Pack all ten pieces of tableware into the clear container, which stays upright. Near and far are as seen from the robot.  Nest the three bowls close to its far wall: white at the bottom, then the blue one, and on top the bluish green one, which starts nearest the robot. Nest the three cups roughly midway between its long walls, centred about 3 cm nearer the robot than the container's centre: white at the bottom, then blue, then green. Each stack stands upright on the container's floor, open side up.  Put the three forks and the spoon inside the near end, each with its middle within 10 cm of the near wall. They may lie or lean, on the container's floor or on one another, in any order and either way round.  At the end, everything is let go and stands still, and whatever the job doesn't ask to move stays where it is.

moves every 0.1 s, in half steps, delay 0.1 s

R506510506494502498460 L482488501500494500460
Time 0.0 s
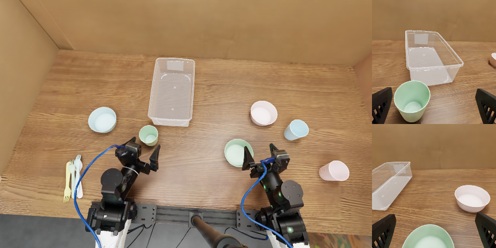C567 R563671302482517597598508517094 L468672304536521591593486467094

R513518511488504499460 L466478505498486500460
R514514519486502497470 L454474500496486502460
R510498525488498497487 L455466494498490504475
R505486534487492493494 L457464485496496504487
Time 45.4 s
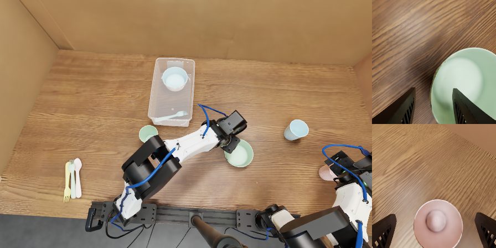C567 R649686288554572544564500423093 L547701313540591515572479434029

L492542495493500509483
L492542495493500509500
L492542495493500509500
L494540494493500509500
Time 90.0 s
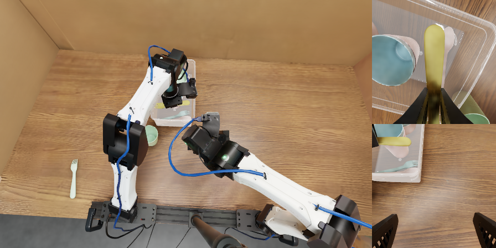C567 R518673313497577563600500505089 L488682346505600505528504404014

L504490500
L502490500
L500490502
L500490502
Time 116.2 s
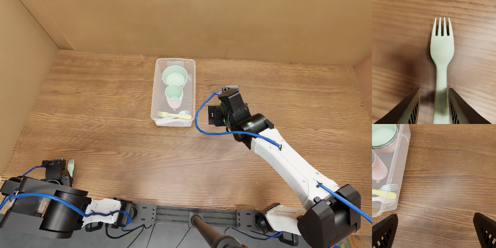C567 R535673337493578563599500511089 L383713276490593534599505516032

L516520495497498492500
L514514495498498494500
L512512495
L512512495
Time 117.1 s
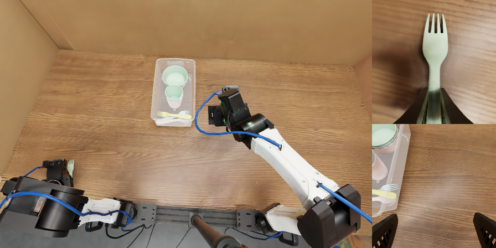C567 R535673337493578563599500511089 L385714276495594534599499517014

L494506494498502500487
L500508494498502500487
L504510496
L504510496
L504510496
L504510496
L504510496
L504510496
L504510496
L504510496
L504510496
L498484502498504504490
L491458509499508510490
L516434527499516512490
L534410549499526516490
L568406573499538514490
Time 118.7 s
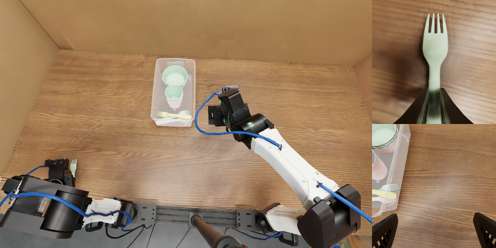C567 R535673337493578563599500511089 L389711277498594533599498513014

L597418581497542508490
L606418590497546510490
L604414594499548512490
L602412594499550514490
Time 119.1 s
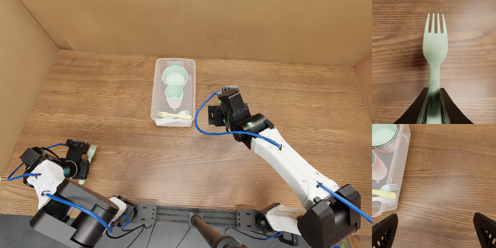C567 R535673337493578563599500511089 L409699290507596528599498484014

L600412596501552514490
L608420594497552514490
L612426593497554512490
L614430595497554512490
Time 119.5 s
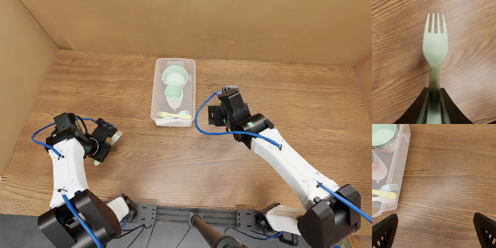C567 R535673337493578563599500511089 L429688304512597520587500451014

L614434595497554512490
L616434595499554514490
L616434595503554514490
L616438591505552514490
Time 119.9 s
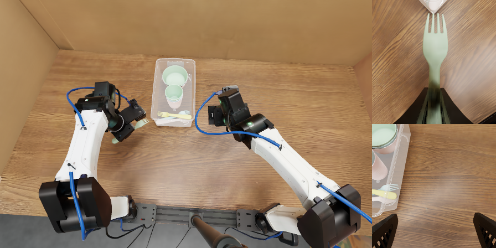C567 R535673337493578563599500511089 L451680318513599510565500424014

L611444587505550514490
L607452582507546511490
L603460580507544509490
L593476565503540510490
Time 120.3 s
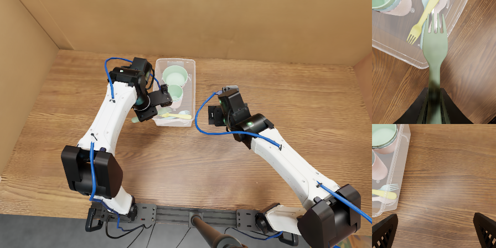C567 R535673337493578563599500511089 L470673332509599506542502409014

L587492553501536510490
L570516545503532508490
L558530544506528506490
L531524532506518504490
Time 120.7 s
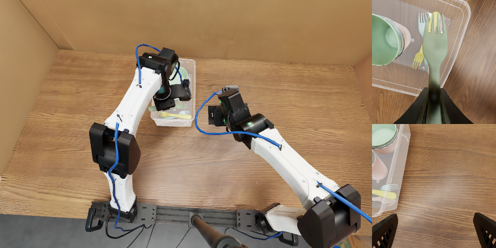C567 R535673337493578563599500511089 L484675339506600502525500403014

L516514527510512501490
L508496519510508499490
L505492510506508500490
L504492502504506500490
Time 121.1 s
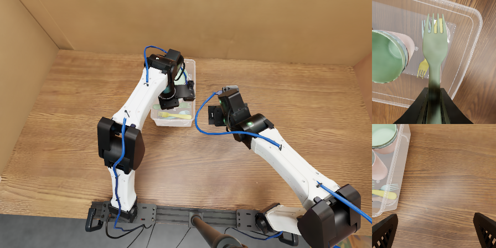C567 R535673337493578563599500511089 L486679343505600504521503402014

L504492502504506500490
L504492502504506500490
L502492502
L502494502
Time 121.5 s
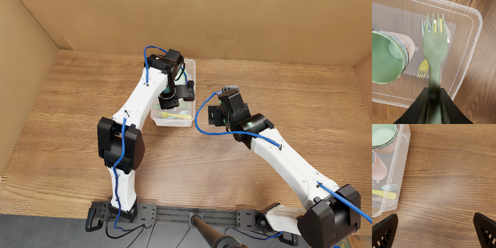C567 R535673337493578563599500511089 L486679343505600504520503402014

L502494500
L502494500
L502494498
L502494498
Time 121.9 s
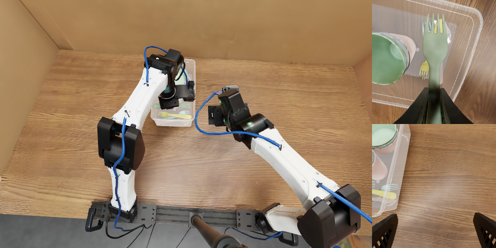C567 R535673337493578563599500511089 L486679343505600505519504402014

L502494498
L500494500
L500492500
L500492500
L500492500
L500492500
L500494500
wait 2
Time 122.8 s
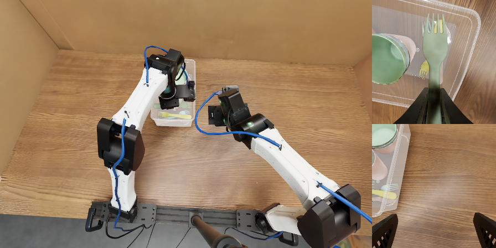C567 R535673337493578563599500511089 L487678343506600506518504402014

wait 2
L496538494492500503490
L493574489484500505490
L493592489483500507490
L493598493483500507490
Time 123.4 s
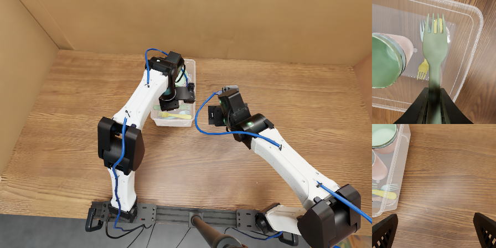C567 R535673337493578563599500511089 L486682342505600504518503402014

L494600496483500507490
L494604494481500508490
L496592496485500507490
L496582496486500505490
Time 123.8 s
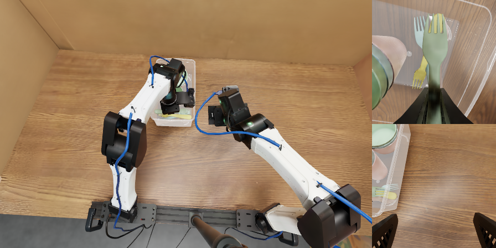C567 R535673337493578563599500511089 L486692343504600501518500402014

L496568496486500505490
L496560494486500505490
L496550494488500505490
L496542496490500503490
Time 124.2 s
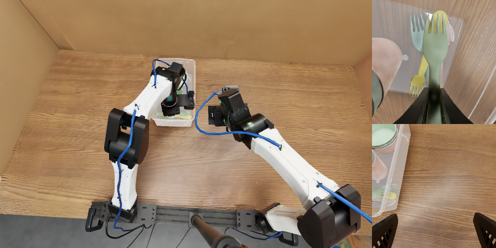C567 R535673337493578563599500511089 L486697343503600499518499402014

L496540496490500503490
L496538494490500503490
L496538494490500503490
L496532496492500503490
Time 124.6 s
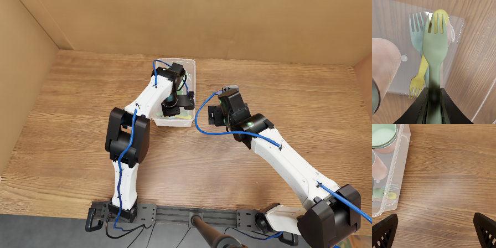C567 R535673337493578563599500511089 L486699343502600498518497402014

L498518498496500502514
L498508500498500500509
L503466514508500497506
L508430529516500495500
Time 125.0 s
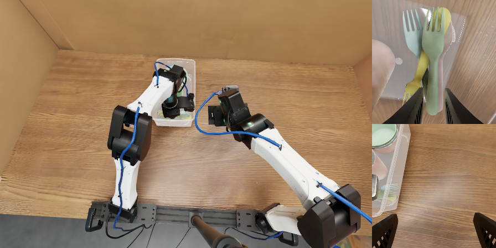C567 R535673337493578563599500511089 L486702343501600495518495402023

L506388528518500495500
L502354524519498492500
L475332510521488492500
L450316502525476490500
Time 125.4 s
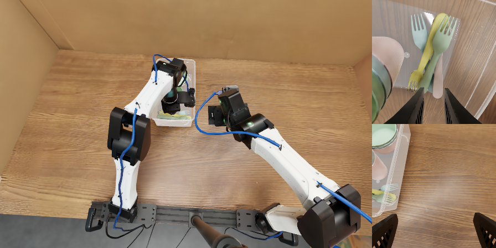C567 R535673337493578563599500511089 L486691344501600495518495402023

L405340486519462492540
L369376470509450493540
L349430472506446496540
L346472476506446496532
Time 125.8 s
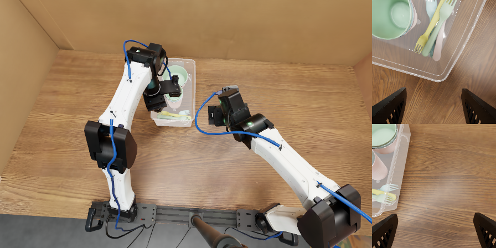C567 R535673337493578563599500511089 L470672341502600500535499406067

L359502471496456498520
L375510468490464499505
L416496477496480498500
L447484486504492500500
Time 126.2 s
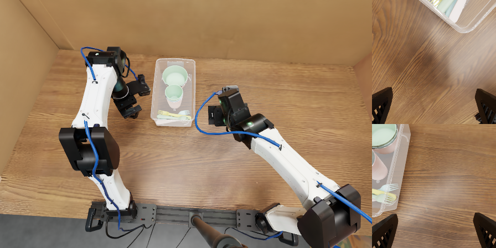C567 R535673337493578563599500511089 L445674337503600495558495419093

L477482492
L493480493
L495478492
L496478494
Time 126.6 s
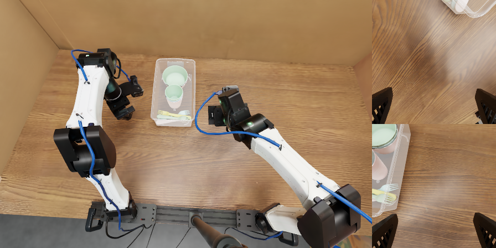C567 R535673337493578563599500511089 L441675336503600494559494419093

L496478494
L496478494
L496478494
L498480496
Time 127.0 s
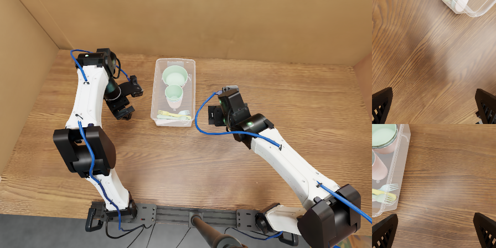C567 R535673337493578563599500511089 L441675336503600495559494419093

L500488498
hold
hold
hold
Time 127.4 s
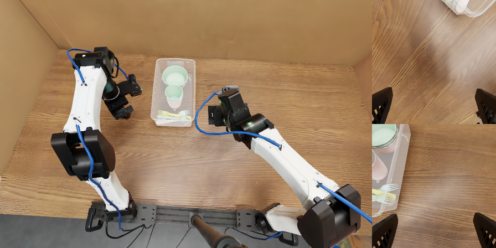C567 R535673337493578563599500511089 L441672336503600498559496419093

hold
hold
hold
hold
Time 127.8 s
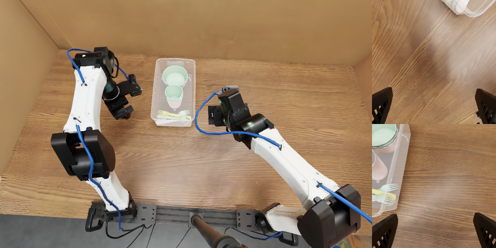C567 R535673337493578563599500511089 L441672336503600498559496419093

hold
hold
hold
hold
